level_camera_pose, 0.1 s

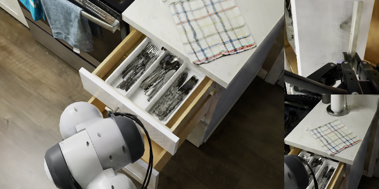R -88 1436 586, 51 54 67, -32 84 -43, 13. Camera 1296, 0 90 43, 100 0 0
R478859396551554567468584457013

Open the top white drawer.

R472859388552554566466584457000
